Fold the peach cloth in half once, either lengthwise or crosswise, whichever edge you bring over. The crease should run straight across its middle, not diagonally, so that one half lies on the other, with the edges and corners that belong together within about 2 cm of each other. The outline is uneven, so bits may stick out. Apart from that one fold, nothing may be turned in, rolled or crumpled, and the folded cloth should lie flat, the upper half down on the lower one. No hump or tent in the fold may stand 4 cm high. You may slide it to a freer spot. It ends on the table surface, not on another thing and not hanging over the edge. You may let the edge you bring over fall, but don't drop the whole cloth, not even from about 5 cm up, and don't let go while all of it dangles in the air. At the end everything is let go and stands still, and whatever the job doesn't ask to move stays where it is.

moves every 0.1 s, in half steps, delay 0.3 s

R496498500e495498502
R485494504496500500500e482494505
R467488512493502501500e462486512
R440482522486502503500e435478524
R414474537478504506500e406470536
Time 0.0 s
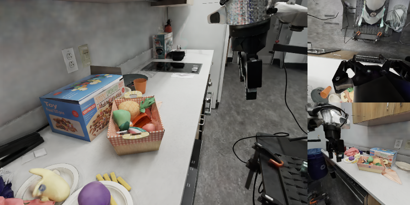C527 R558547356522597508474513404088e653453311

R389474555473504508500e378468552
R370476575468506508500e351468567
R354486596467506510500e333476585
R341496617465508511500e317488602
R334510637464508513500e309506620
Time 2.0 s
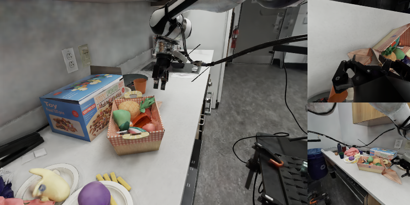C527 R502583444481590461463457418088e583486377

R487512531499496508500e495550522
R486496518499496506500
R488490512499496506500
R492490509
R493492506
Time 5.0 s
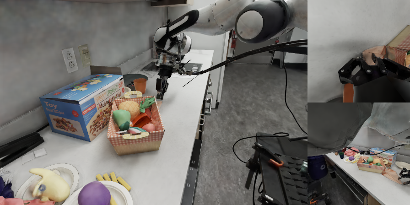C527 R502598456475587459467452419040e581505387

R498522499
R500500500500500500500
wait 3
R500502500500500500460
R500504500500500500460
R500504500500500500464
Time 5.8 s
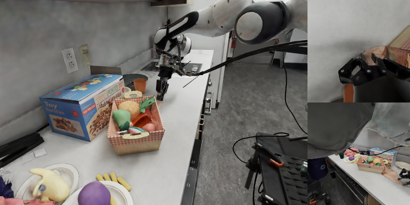C527 R502600456475587459467452419040e581506387

R500504500500500500474
R500502500500500500484
R500502500500500500491
R498502499500500500491
R498502499500500500491
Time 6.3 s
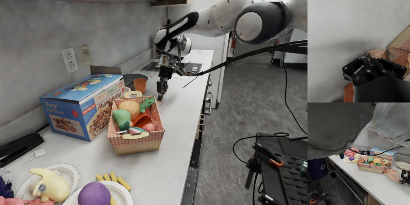C527 R503600456475587459467452419009e581506387

hold
hold
R504490502500498500491
R510478502501496498491
R540476508507488494491
R570476515514482488491
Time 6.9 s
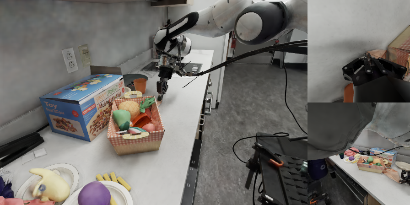C527 R502600456475587458467452419009e581506387

R571480511512484488491
R587478505517482486491
R599476497521478483491
R599478493523478482491
R603472483528476480491
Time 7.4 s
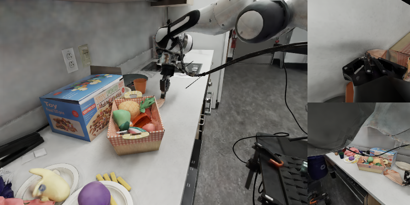C527 R508598460479590461471457415009e582504387

R607468474535474480491
R590472469529480484491
R582462452533482484491
R577454444538484482491
R564444432545488480491
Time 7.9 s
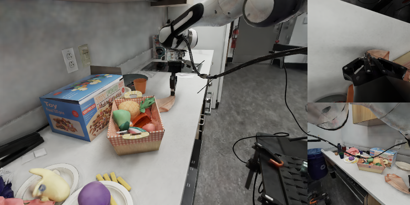C527 R522596463493596474480473406009e583492382

R551434417548490479491
R532434405550498480491
R522436398551500483491
R515448395552504485491
R513458394551504487491
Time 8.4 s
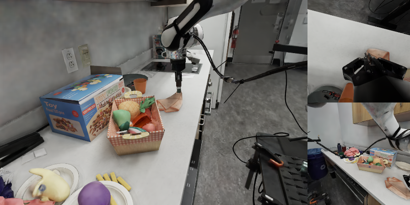C527 R529589459506600499489500401009e583476367

R511476394551504487491
R507488394550504489491
R504506395550504491491
R501520396548504490491
R504532406544504493491
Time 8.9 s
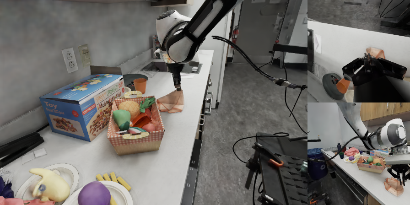C527 R527581446520592533493535407009e584464349

R506538420538504492491
R511536439532504492491
R516526463522504494491
R517522477519504497491
R518520484516504498491
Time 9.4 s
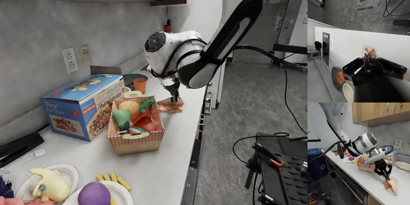C527 R523585429527577558497561421009e581462337

R518518484514504497491
R517518481512504497491
R516516483512504498491
R513512484512504498491
R513512486512504498491
